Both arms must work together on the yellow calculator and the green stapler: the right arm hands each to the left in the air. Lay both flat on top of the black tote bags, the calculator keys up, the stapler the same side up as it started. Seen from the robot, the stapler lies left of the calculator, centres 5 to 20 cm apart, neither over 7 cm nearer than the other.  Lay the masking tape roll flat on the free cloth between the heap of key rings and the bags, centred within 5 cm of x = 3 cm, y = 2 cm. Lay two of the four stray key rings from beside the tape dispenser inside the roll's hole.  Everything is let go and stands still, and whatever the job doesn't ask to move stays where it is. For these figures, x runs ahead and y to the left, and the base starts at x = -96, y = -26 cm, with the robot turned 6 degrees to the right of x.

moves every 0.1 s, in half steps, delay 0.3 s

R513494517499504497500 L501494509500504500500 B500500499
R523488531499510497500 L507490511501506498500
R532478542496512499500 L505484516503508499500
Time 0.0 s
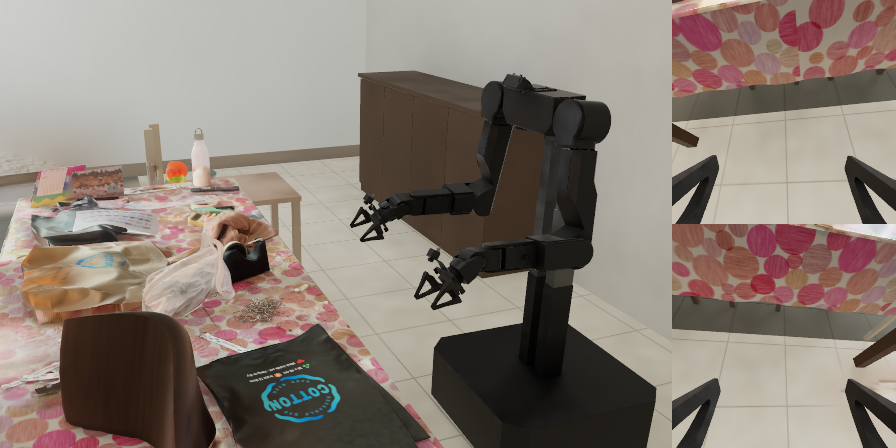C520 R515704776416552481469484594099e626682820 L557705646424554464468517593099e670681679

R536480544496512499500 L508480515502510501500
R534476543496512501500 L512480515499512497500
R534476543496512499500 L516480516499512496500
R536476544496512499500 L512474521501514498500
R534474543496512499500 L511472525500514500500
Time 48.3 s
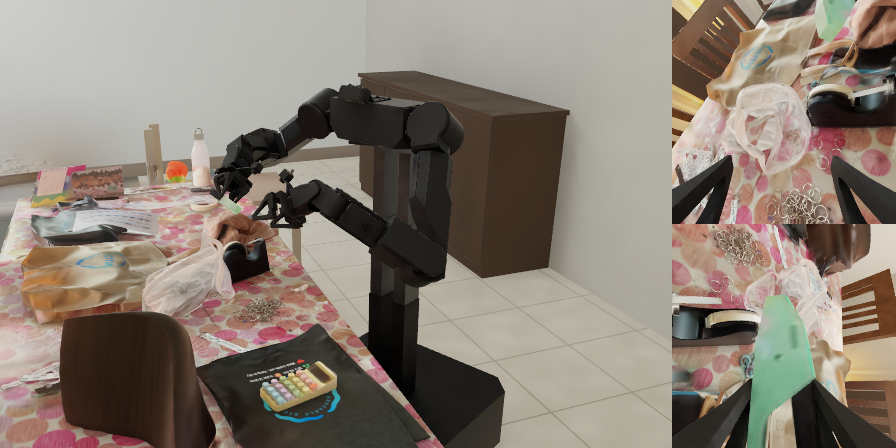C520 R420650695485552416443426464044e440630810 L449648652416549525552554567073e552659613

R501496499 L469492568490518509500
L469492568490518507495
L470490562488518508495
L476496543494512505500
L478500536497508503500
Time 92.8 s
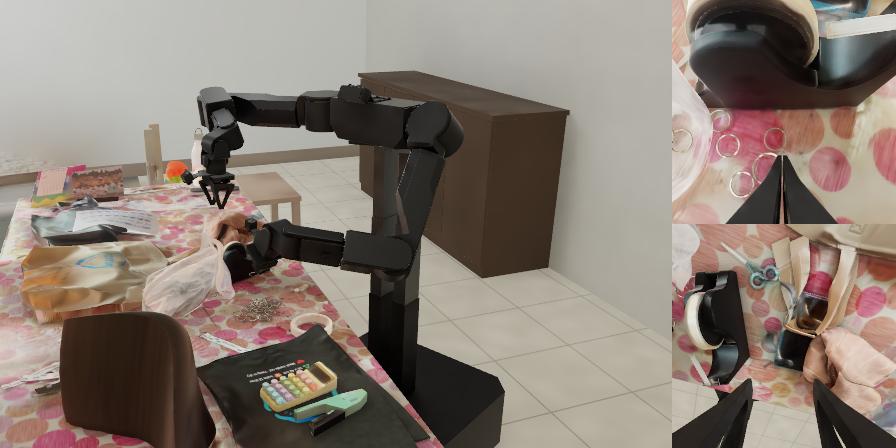C520 R413654698497600497437500578048e402585767 L443688661462581544576500565001e534658618

hold
hold
L516498488
L533498473
L545498463
L549500467
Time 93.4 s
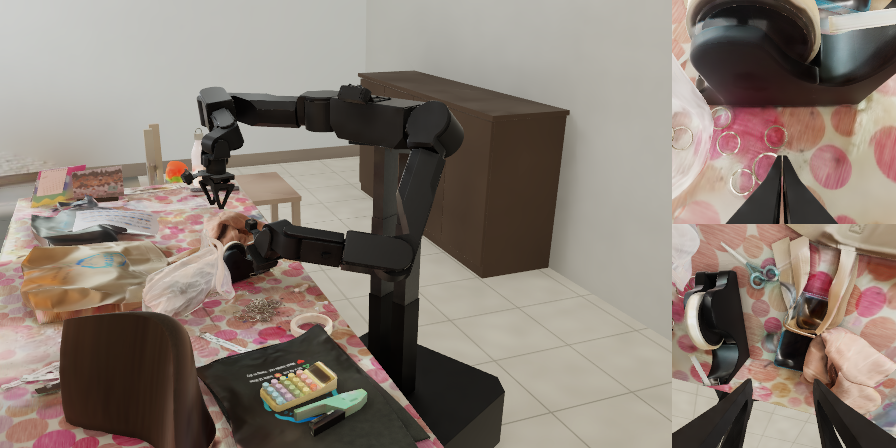C520 R413654698497600497437500578048e402585767 L444688660462581545576500565001e536658616

L545498473
L548502476
L548506470
L546506467
L540506464500498497500
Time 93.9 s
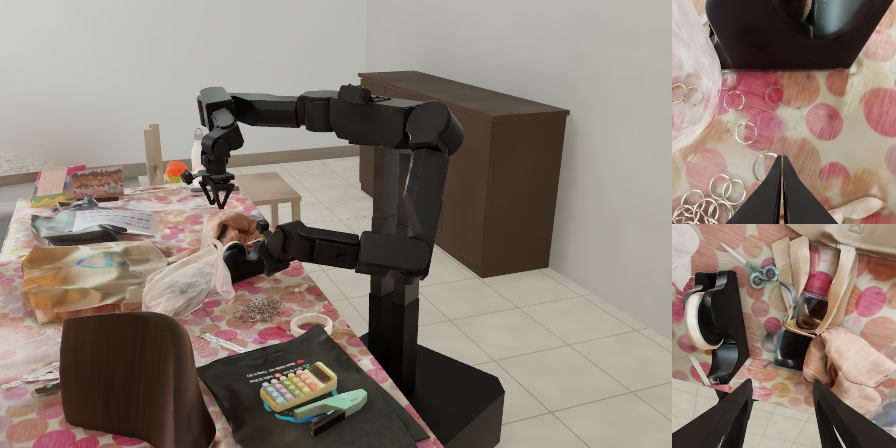C520 R413654698497600497437500578048e402585767 L454686650461581543575501566001e546656611

L539506462
L536506462499500496500
L533506456
L528506453497500497500
L523504445496498496500
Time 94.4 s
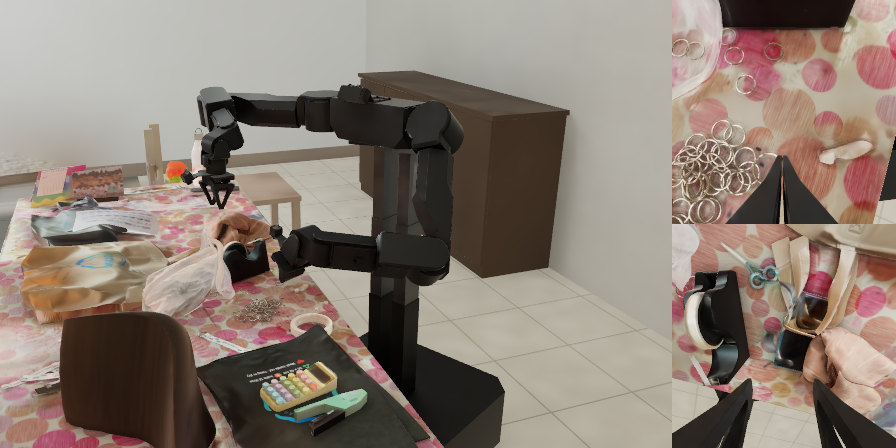C520 R413654698497600497437500578048e402585767 L464686640462582542575500566001e556652606

L522502435495498494500
L524508428495498494500
L527510422496496493500
L517510447497494494500
L516508448497494494500
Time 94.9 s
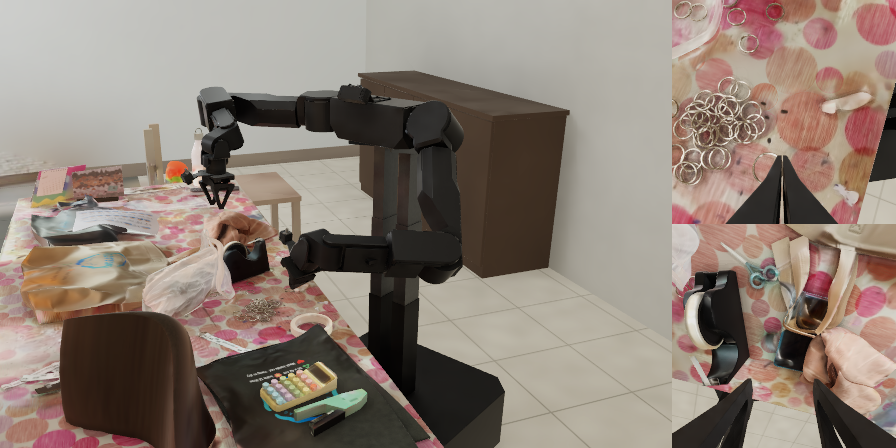C520 R413654698497600497437500578048e402585767 L471686628465585540577502564001e561647602

L520508444497500494500
L527508422493496493500
L519510443496494493500
L515514457497496494500
L515514457
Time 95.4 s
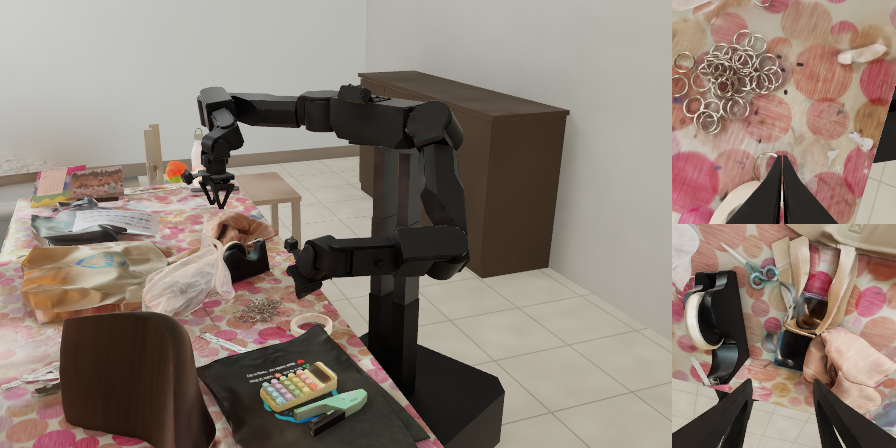C520 R413654698497600497437500578048e402585767 L476686613468587537577501564001e564642598

L514522455497496497500
L512530460496494496500
L510538481
L503544495
L501548507506498497500e490510507
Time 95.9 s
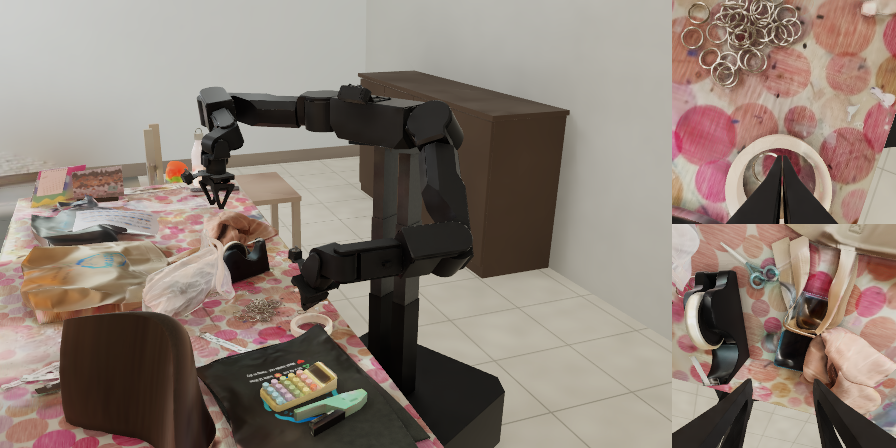C520 R413654698497600497437500578048e402585767 L479688603469589533576502565001e565640596

L496550520507500496500e487510506
L498536515503504495500
L494520514
L491512516
L491512516
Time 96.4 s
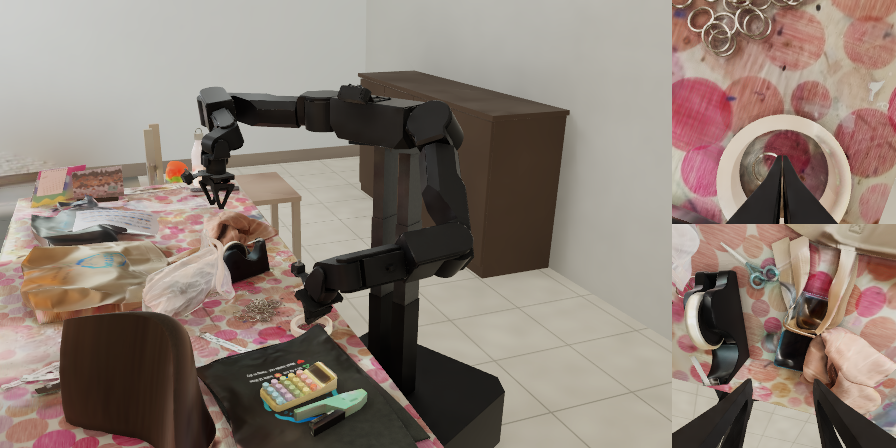C520 R413654698497600497437500578048e402585767 L481696600469589533575501566001e565640597

L491510516501500499514
L491510516501502499514
L494506514503502500511
L497506508
L503506503
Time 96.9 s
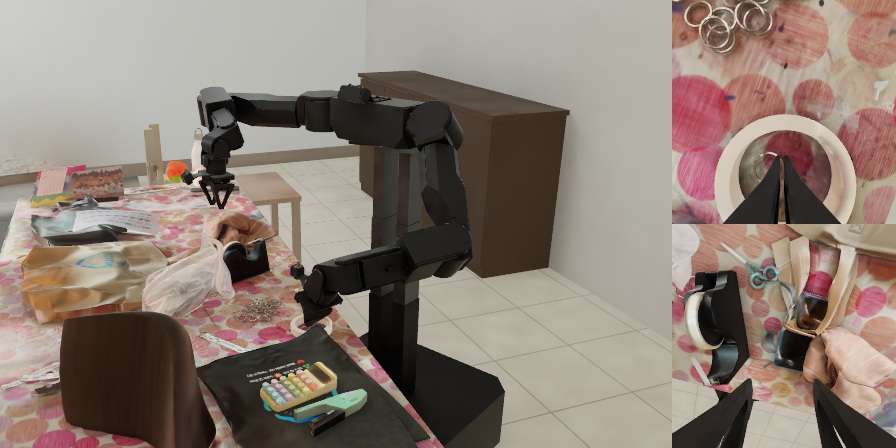C520 R413654698497600497437500578048e402585767 L480696601469589533575501566012e565641597

L503506503
L501504501
L500476500
L501448501
L494444505
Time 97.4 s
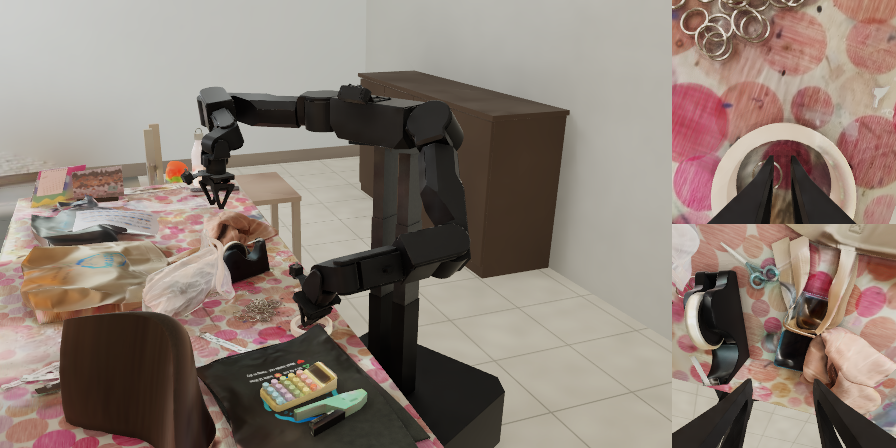C520 R413654698497600497437500578048e402585767 L480697602470589534575501566013e564641597

L483438508494502505500
L476462524497502505500
L474484534498502504500
L471494542
L460492552503506506500
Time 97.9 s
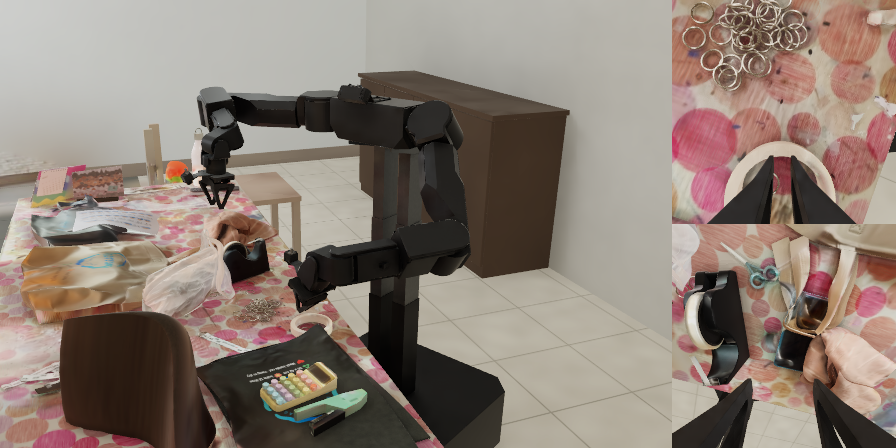C520 R413654698497600497437500578048e402585767 L476688607469588535574499567013e562639596

L460496560505506506500
L463500555504504504500
L467500553503504503505
L466498552501504504505
L465498553503504506500
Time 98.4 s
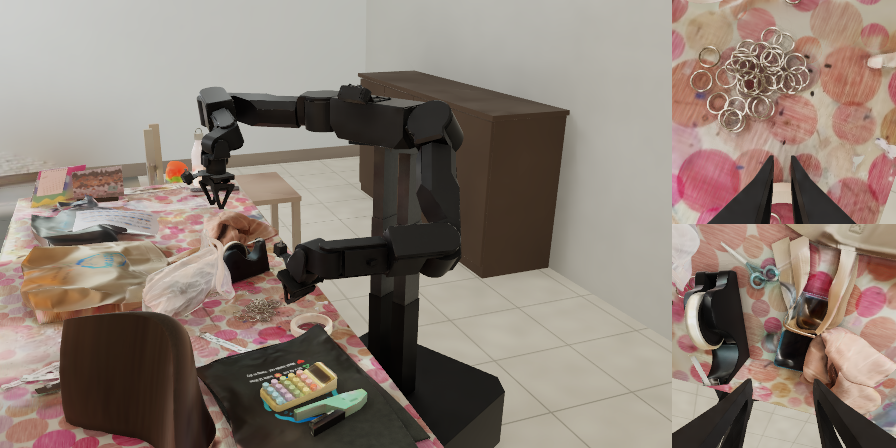C520 R413654698497600497437500578048e402585767 L467687616466586538574499567013e557641598

L466498552504504504500
L466498552503504503500
L465498550501502504500
L466500552501504504500
L469500555504504504500
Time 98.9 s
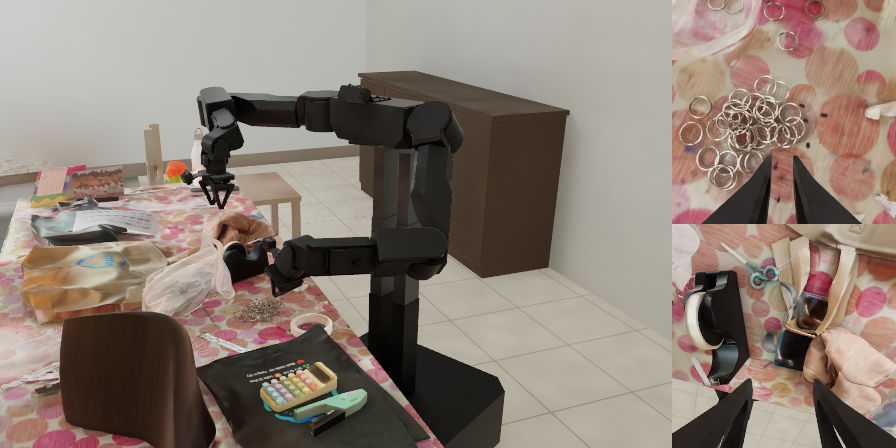C520 R413654698497600497437500578048e402585767 L459688627464584540574499567016e550646602

L467502551
L467506551503502503500
L472510547
L475512541
L480516534
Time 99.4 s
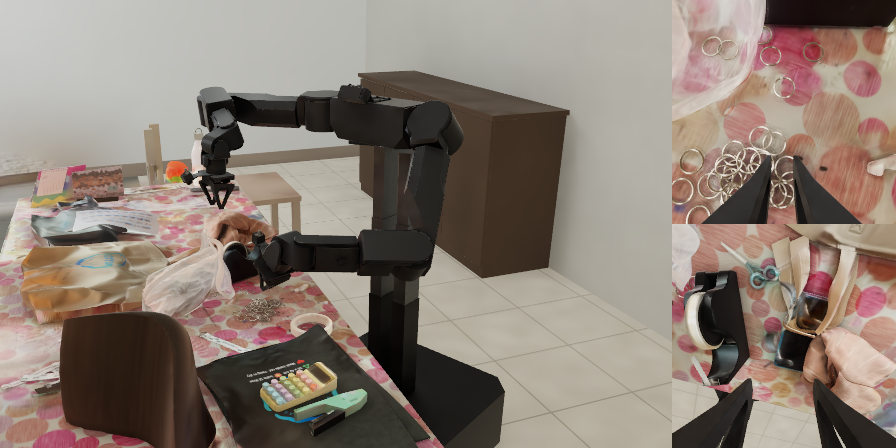C520 R413654698497600497437500578048e402585767 L450689638463583542575500567016e543649606

L481518530501500501500
L490514519
L495514515
L492514512
L490514519
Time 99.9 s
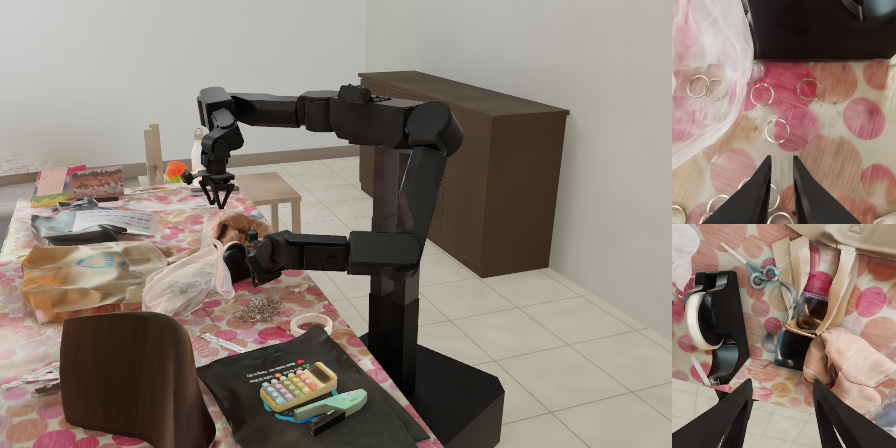C520 R413654698497600497437500578048e402585767 L445691647461581543575501566016e537652611

L493510517
L495508510
L495510507
L494510511
L494510514
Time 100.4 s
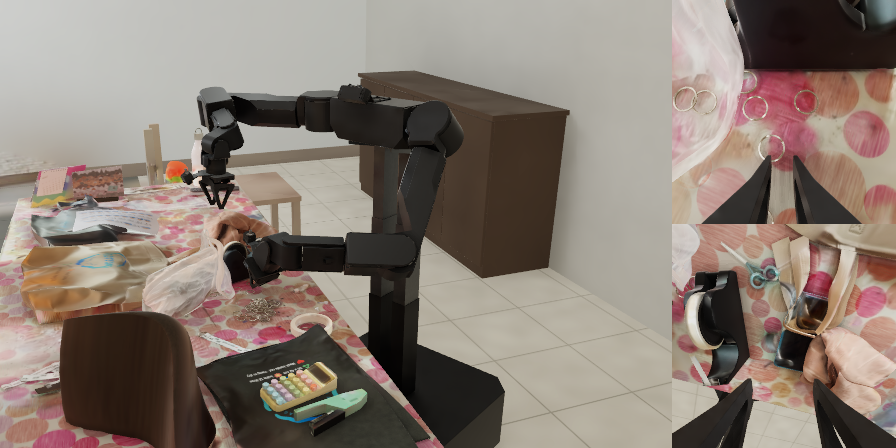C520 R413654698497600497437500578048e402585767 L443693649461582543575501566016e536654613

L495510512
L497508508
L500506506
L500502500
L500502500
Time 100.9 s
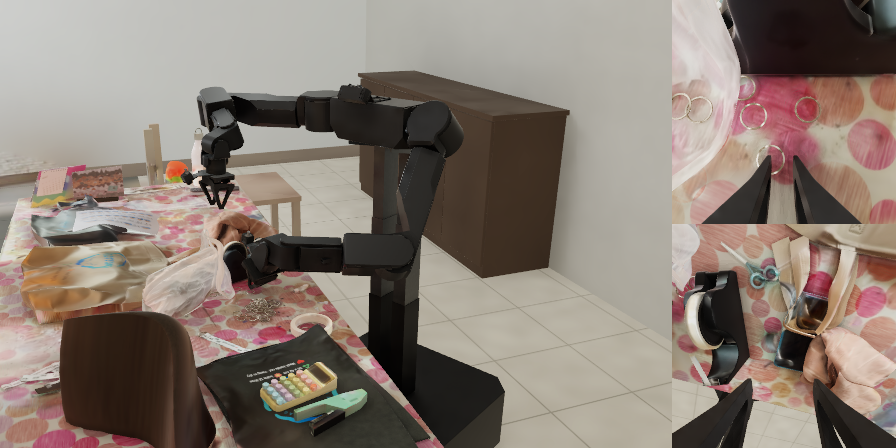C520 R413654698497600497437500578048e402585767 L442695651461582543575501566016e534655614

hold
L500506503
L500510503
L500510503
L500508503
L501508501
L500508503
